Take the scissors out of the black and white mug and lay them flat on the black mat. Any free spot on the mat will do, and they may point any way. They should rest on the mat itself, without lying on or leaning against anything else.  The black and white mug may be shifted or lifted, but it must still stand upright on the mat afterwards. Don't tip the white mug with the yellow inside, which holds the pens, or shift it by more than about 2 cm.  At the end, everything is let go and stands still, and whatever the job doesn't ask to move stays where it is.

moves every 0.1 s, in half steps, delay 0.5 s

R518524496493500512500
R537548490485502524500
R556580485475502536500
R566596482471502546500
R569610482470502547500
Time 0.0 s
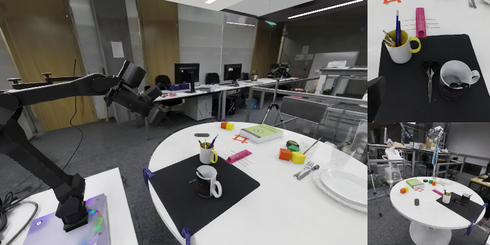C522 R484550378571560536546499411086

R565614484472500544500
R555610486474500538500
R550602487478502533500
R536580489484502525500
R526558492490500517500
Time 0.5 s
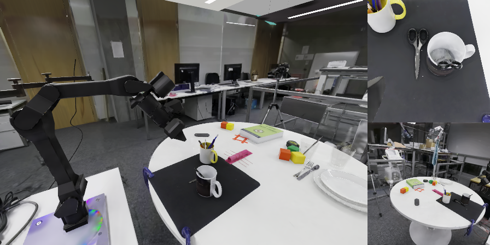C522 R496567375551583522545496411086

R515526496495500506500
R506508499
hold
hold
hold
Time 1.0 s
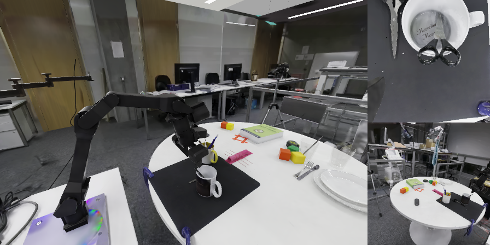C522 R508593372524597505546493411086

hold
R506522502497500508490
R515544504494500515491
R515552504493500520500
R515546504494500518500
R510534503496500512500
R508526503497500508500
R503514502
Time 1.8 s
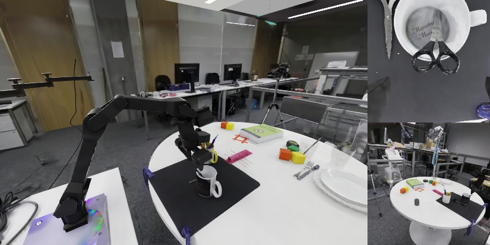C522 R510597371519598503546493412076

R502504501
hold
hold
hold
hold
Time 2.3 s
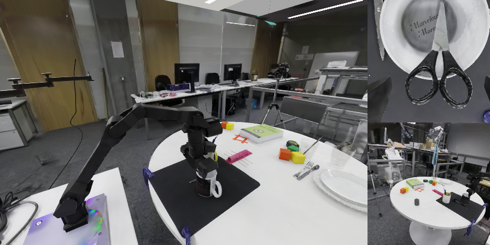C522 R512607372508600498547495412076

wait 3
R500500500500500500495
R500502500500500500495
R500500500500500500492
R500502500502500501492
R500500500500500500492
R500500500500500500492
R499500502500500500492
R500500500500500500492
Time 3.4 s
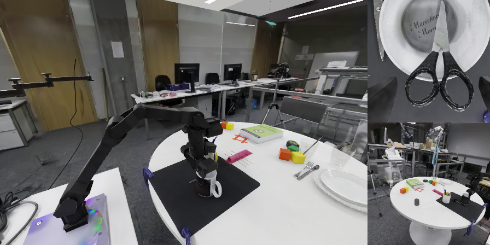C522 R512607372508600498547495412068

R501500498500500500492
R500498500500500500495
R500498500500500500492
R500500500500500500495
R500502500500500500495
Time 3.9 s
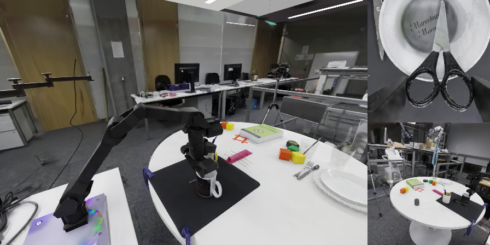C522 R512607372508600498547495412050

R490486500502500497506
R483470500503502492500
R470446497509504482500
R460432497514508475500
R451432496518510469500
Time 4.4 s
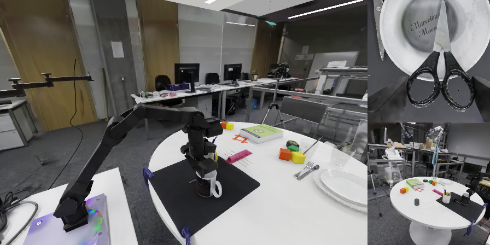C522 R512607372508600498547495412049

R451436496522512464500
R460454497521508468500
R467466498516506475500
R481484498508504489500
R496494499
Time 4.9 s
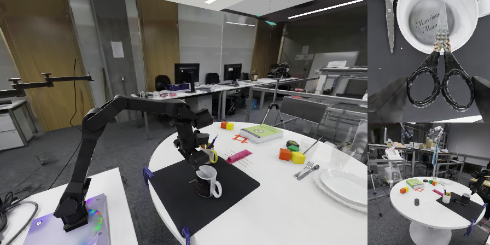C522 R506596371521598504543495410049

hold
hold
hold
hold
R486506512504492491500
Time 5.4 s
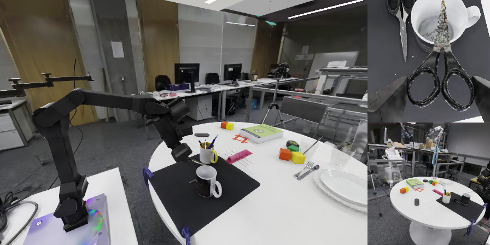C522 R498586371541590515536499407049

R473514520510486483500
R456530535516478475500
R446542542520472470500
R445568544522470467500
R449586542522470467500
R459598532518476473500
R466596525514482478500
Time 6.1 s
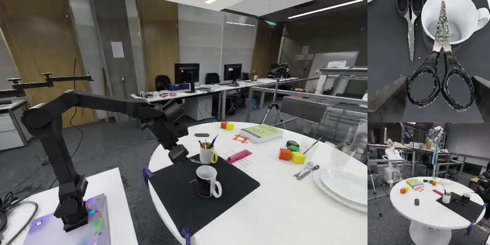C522 R494589373547586521542500409049

R478590516509488484500
R483584512507490488500
R491572508504492491500
R492564507505494494500
R495552504502496497500
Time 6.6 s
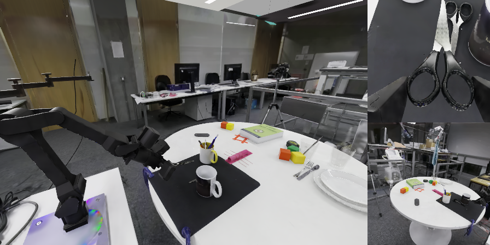C522 R483605382558568546561502421049

R494544501502498497500
R496532502
R497522500
R499510502
hold
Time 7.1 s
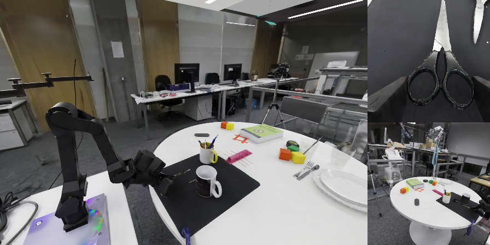C522 R479626385560558555567500426049

hold
hold
R500498500500498500520
R500498500500498500520
R500498500500500500513
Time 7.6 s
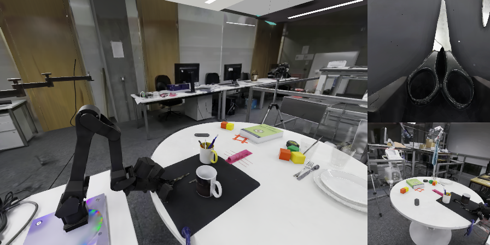C522 R479633385561557556568500426049

R502496501
R498476499499500502500
R495454496496498505500
R492420494491500508500
R490394493490500510500
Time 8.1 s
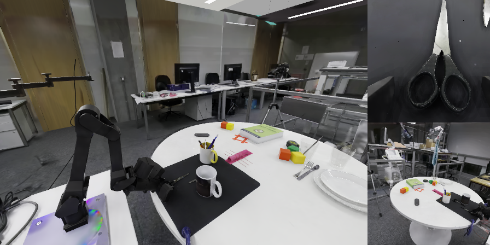C522 R478632385560557556568500427070

R488400493490500510500
R490420493491500508500
R494458498496498505500
R498486499
hold
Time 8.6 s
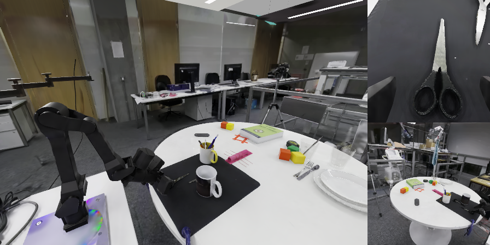C522 R478623385558560555568500427068

hold
hold
hold
hold
hold
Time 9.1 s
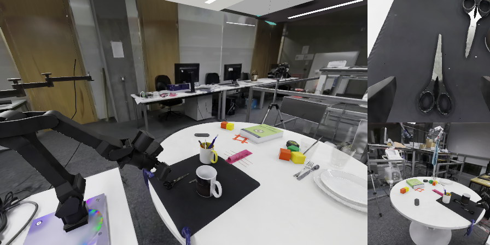C522 R476608384555566551568500427068

hold
hold
hold
hold
hold
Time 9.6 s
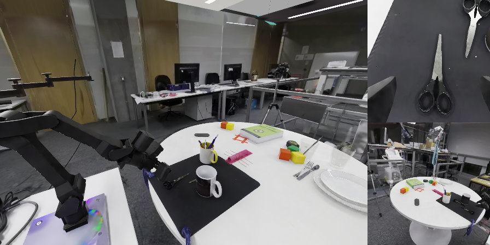C522 R476608384555566551568500427068

hold
hold
hold
hold
hold
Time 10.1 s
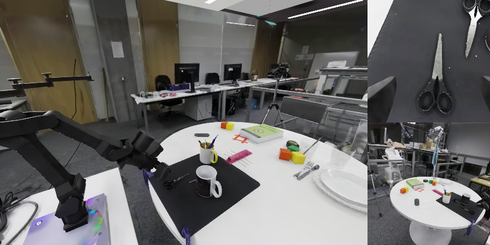C522 R476608384554567551568500427068

done
